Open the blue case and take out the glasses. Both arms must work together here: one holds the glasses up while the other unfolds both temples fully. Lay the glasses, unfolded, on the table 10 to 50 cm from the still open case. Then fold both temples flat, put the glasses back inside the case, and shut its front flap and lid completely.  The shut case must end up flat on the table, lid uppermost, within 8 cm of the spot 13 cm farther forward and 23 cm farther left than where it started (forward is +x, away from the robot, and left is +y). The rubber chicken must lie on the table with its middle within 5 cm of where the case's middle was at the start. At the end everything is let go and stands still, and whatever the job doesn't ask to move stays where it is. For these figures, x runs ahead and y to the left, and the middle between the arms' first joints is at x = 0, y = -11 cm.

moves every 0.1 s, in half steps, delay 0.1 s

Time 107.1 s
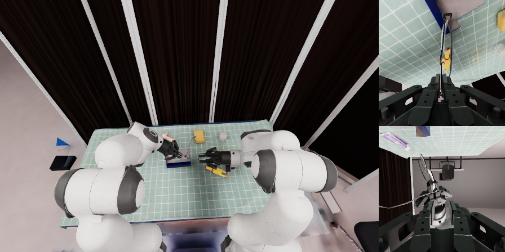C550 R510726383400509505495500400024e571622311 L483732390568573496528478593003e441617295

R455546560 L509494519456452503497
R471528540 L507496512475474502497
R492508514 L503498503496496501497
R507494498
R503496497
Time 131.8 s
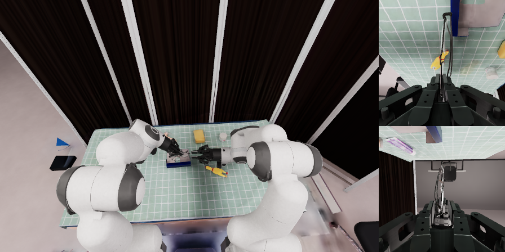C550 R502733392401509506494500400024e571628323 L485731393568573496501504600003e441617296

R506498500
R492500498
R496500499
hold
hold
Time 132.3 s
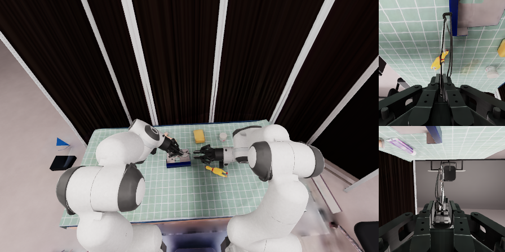C550 R504733392401509505495500400024e572627322 L485731393568573497502503600003e441618297

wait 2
R524498496 L500516523488502515497
R549498494 L498532545476504529497
R559500489500498484500 L503540567470508535497
R546504483500498467500 L501540565470506534497
R524502479499496456494 L493536556470506535497
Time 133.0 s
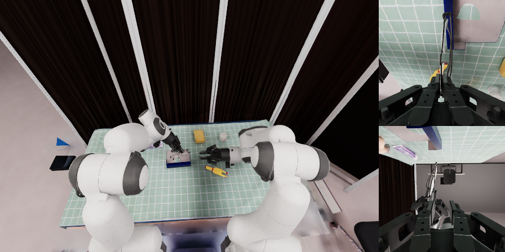C550 R513734391401516505495501400024e573626319 L485737401552583482502520598003e441623311

R520502478499496456494 L495532557472506536497
R530512479501496457493 L499534560470506535497
R532512480501496457500 L498536562470506535497
R528510479499496456495 L495536559470506535497
R526508480499496456500 L495534559472506536497
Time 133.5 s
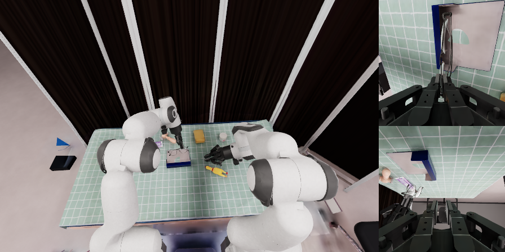C550 R520735386416554502500502400015e564618300 L484747415523587457496545589003e446641335

R528510481501496457495 L498538547477504531497
R530510479501496457500 L498544537481504524497
R530510479501498457495 L497554512491502512497
R530508479499498456500 L495560497
R532510480499496456495 L496534493e518498494
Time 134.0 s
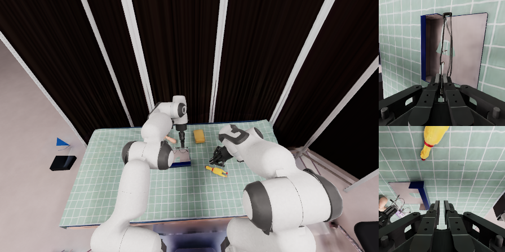C550 R528737382444583500504503400007e558616286 L484760423505582443489557581003e454667351

R532510482500496454500 L499508496e522496494
R534508482502496455495 L501492502
R534508480501496457500 L501496498
R522504489500500475500 L496504499
R509502498500502492500 L496504499
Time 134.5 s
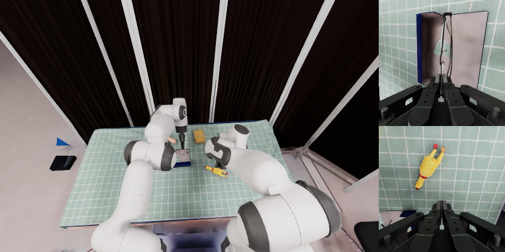C550 R535739377479598499509500400001e553616277 L484762422505582444489557582003e456666351

R503500503
hold
hold
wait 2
L499510487492500500497
L497522472482500499497
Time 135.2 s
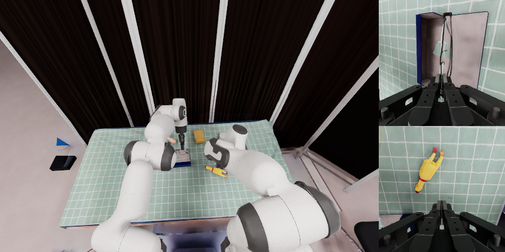C550 R536739377480598499508500400001e552616277 L484763422505582443489558581003e456667351

L499530471482498497497
L502526478486498496497
L504514476488500497497
L505512474488500499497e515514500
L504512486e517510498
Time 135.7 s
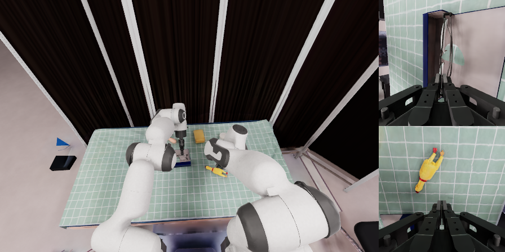C550 R536739377480598499508500400001e552616277 L484769414506573431489569572003e456673353

L501510488494500498497
L503506488494500498497
L499508489494500498497
L502510492494500498497
L503504488492500498497
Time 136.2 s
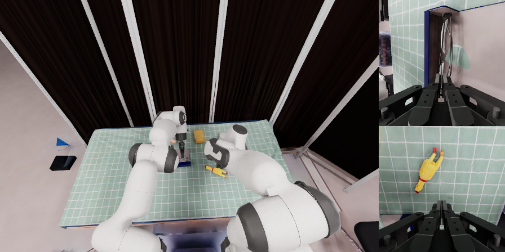C550 R536739377480598499508500400001e552616277 L484771411506569428490573568003e458676353

L503504490494500498497
L501506490494498498497e510514501
L503504488492498500497e513516499
L503504490494500500497
L503504497498502499514
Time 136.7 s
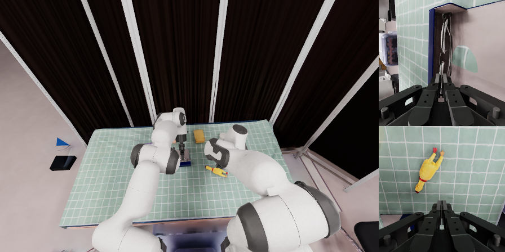C550 R536739377480598499508500400001e552616277 L484772407507564423490577563003e459679354

L500500500500500500511
L500498500500500500509
hold
hold
hold
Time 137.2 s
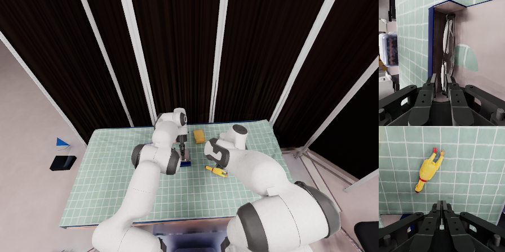C550 R536739377480598499508500400001e552616277 L485772407506563423490577563014e460680354

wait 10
R456514511508500502499 L497498512504500499500
R411528522515502504499 L496496522510500501500
R382538524517504507499 L496490530516500500500
R393536521515504506499 L499488527516500500500
R404532528517504507499 L496482530524500502500
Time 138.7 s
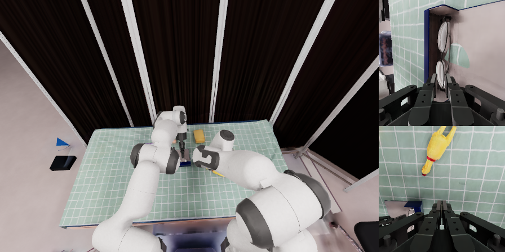C550 R518745381478597509507510401001e552616285 L484771412506569428490572569014e460676353

R397532529517504505499 L495478536530500504500
R397536522517506505499 L488482538538502504500
R405536524515506504499 L482496537543502503500e527418453
R430544521510502503499 L477512539547502504493e527426451
R452552518504502501499 L480514538547502502493
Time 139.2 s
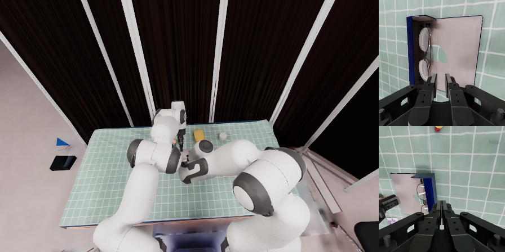C550 R491754387474594523503525403001e552620305 L481767423504589455489545588012e462659345

R473556518 L481508540547504502492
R476556512 L473508540545504504500
R485552509 L476514537543502503494
R489544511 L483520535539502502500
R495532511 L489532518520502501500
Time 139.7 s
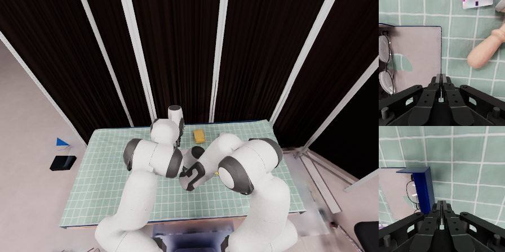C550 R484769390473593524502526403001e545629321 L476769434501600494491506599002e465647336

R498524508 L494540507
R501510504 L498532508
L500522508
L501506504
L501500504
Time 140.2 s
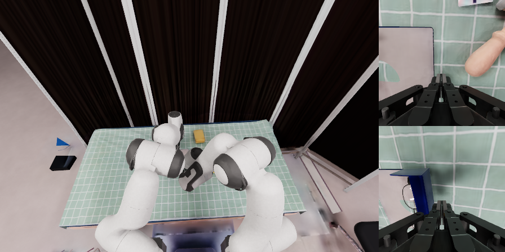C550 R483773391473593525502526403001e542632325 L475777435500600499492501600001e466649337

L499500504
L499500504
L499500504
hold
hold
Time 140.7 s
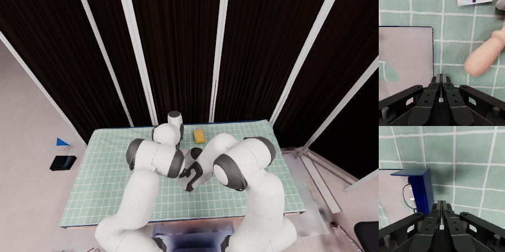C550 R484773391474593525502526403001e542632324 L475777435500600500491500600001e466649337

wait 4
L500502500
L500506500
L500508500
L500508500
L502506501
L502506501
L502508501
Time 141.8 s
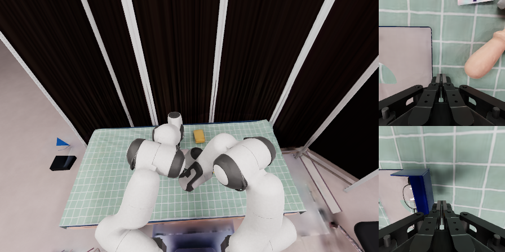C550 R484773391474593525502526403001e542632324 L475778436500600500491500600001e466650338

L500500500
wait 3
R500500508
R498500514
R498500516
R498504516
R498504514
R498502516
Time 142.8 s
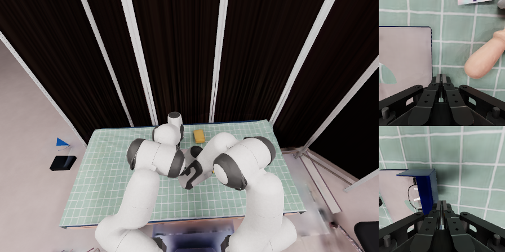C550 R484773394474593525501526403001e542632325 L475778436500600500491500600001e466650338

R497500510
R498502506
hold
hold
hold
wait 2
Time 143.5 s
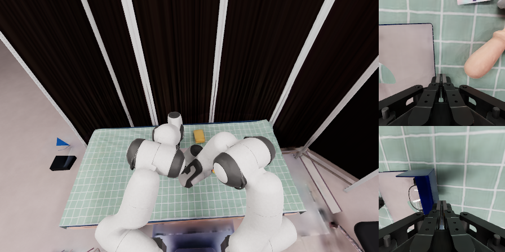C550 R483773395474593525502526403001e542633326 L475778436501600500491500600001e466650338

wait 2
R498500506
R497502510
R497502510
R500500506
R500500506 L501502496
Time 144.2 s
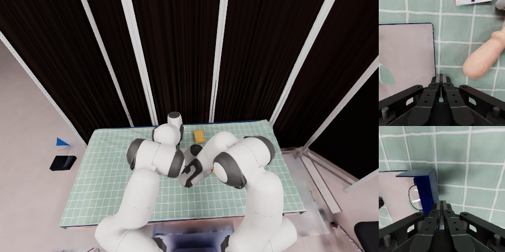C550 R483773396474593525502526403001e543633326 L475778436500600500491500600001e466650338

R500500506 L501502496
R500500506 L501502496
R500500506 L501500496
R500500506 L501500496
R500500506 L501500496
R500500506
R500500506 L501500498499498502499
R500500506 L501496498
R500500506 L501494496
R500500506 L501488496
R500500506 L500482494
R501500504 L500478492
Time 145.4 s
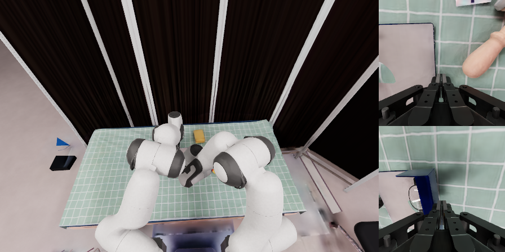C550 R483773396474593525502526403001e543633326 L475777436500600501491499600001e466650337

R501500504 L501478490
R501500504 L501478488
R501500504 L502478486
R501500504 L501478482
L501478480
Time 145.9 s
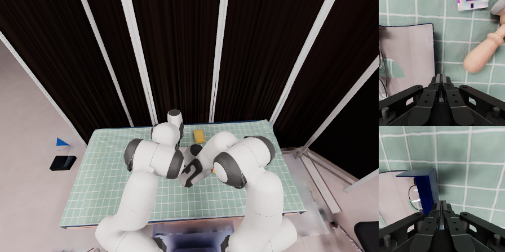C550 R483773396474593525502526403001e543633326 L475771434500600500491500600001e465646334

L502480476
R501500502 L501484473
L501488473
R502500501 L501490473
L501494473
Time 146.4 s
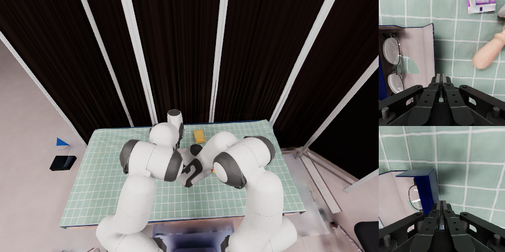C550 R483773396474593525502526403001e543633326 L476767428500600500491500600001e465640330

R502500499 L501496471
L498488483
L497478495
L495482517
L498492524
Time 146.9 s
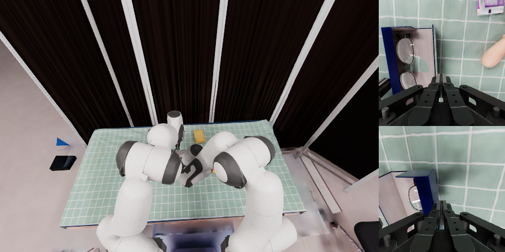C550 R483773396474593525501526403001e543633327 L476764424500600500491500600001e464637326

L498502524
L500508516
L500508508
L500512508
L499514510
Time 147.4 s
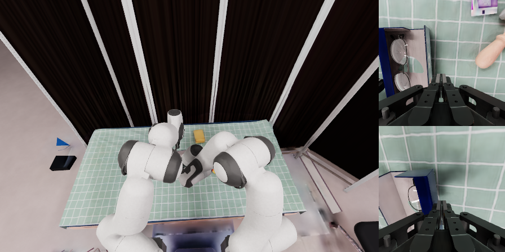C550 R483773396474593525502526403001e543633326 L475765427499600500491500600001e464639328

L501514511
L502508507
L502502507
L500496506
L500496506
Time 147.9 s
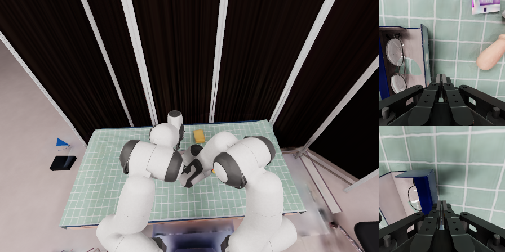C550 R483773396474593525502526403001e543633326 L475767428499600500491500600001e465640329

L500498506
L501498504
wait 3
L495508486
L491518473
L495504465
L502482469
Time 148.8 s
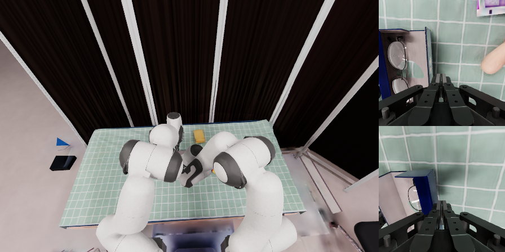C550 R483773396474593525502526403001e543633326 L474769425500600500490500600001e465639329

L505476464
L501484465
L499494465
L501496465
R516476494 L502498468
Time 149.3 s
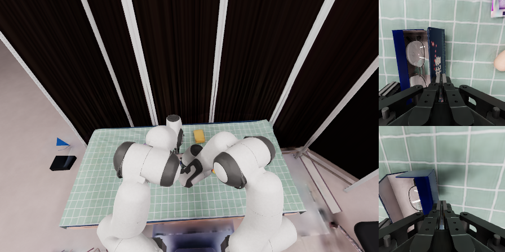C550 R483773396474593525502526403001e543632325 L475766417500600500491500600001e463634323

R533452486 L501500471
R540444482 L499502479
R545456487501498498514 L499502479
R548468492500498500513 L500504477
R550472497500500500510 L499504479
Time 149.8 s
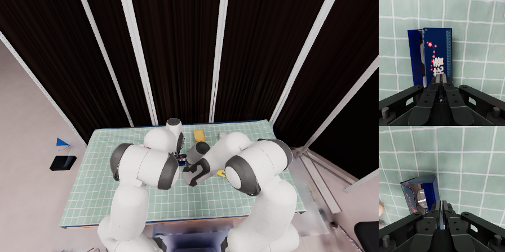C550 R492762393474593525502527404009e551625317 L476766411500600500491500600001e462631320

R557472496500500500518 L498506483
R553472495499498502517 L500506485
R556474498499498502517 L500506485
R560472501500500500526 L502508486
R556470498500500500518 L501508488
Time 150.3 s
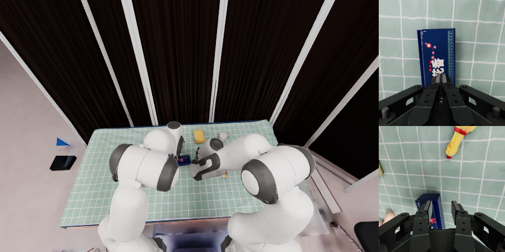C550 R507755394474593525501527404032e561621309 L476768407500600500491500600001e462631318

R553472495500498500516 L501508490e512502495
R559472497500498500525 L501504496e512502495
R565468499500498500518
R572468501500500500514e574492464
R589458501500500500523e595494455 L501488498500500500517
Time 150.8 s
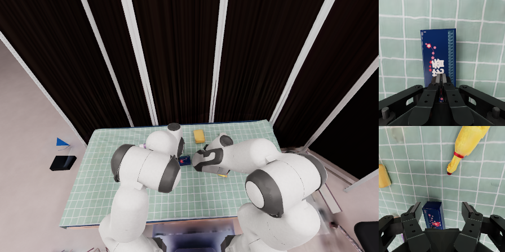C550 R518750393474593525502526403065e563618300 L476769405500600500491500600001e463630317

R596448503502500501518e602496442 L501474498500500500517
R592448504502500499515e589498439 L499466498498500499514
R562464502502500499505e555500455 L497452497498498499528
R523484500 L497444497500498500522
R488502499 L501438498499500502540
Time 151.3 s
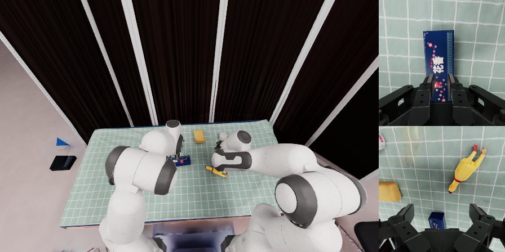C550 R535743393474593525501526403085e579617291 L476761406501600500490500599026e461628314

R491500502 L500448494499500502533
R503494505 L497462497499500502524
R503494503 L499480498500500500516
L499480498500500500530
L498480499499500502522e501496488
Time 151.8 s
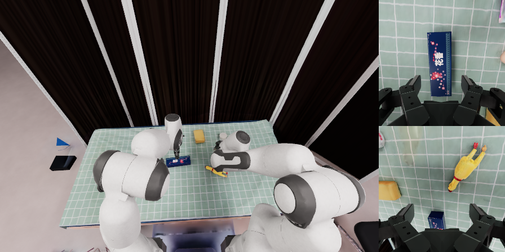C550 R534743393474593525502526404085e579617292 L476751405501600501490499600063e456623308

L499476498499500502521e502494486
L501480498498500499512
L501484498
L496484499
L499482498
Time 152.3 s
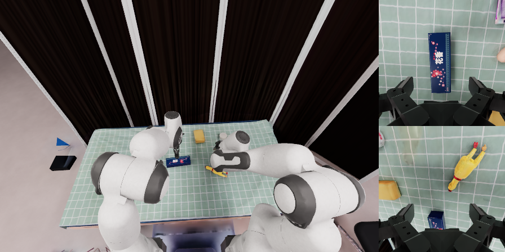C550 R534743393474593525502526404085e579617292 L476746406501600500490500600085e456623306

L499484498
L499492498
L499496498
hold
hold
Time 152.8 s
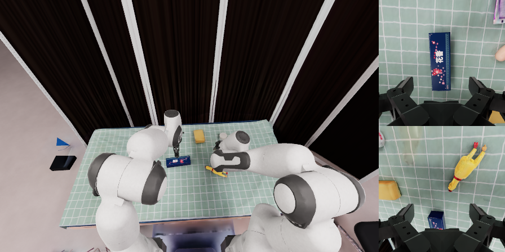C550 R534743393474593525502526404085e579617292 L476744405501600500490500600085e454622305

hold
hold
hold
hold
hold
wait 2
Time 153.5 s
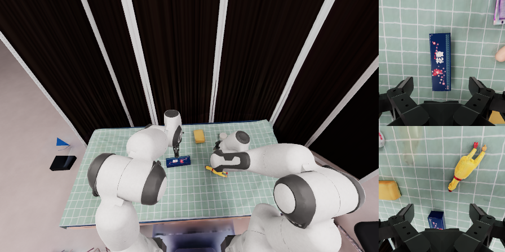C550 R534743393474593525502526404085e579617292 L476744405501600500490500600085e454622305

hold
hold
hold
hold
hold
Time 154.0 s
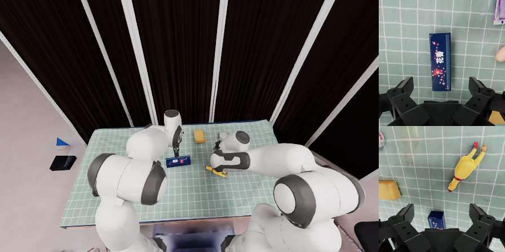C550 R534743393474593525502526404085e579617292 L476744405501600500490500600085e454622305

done
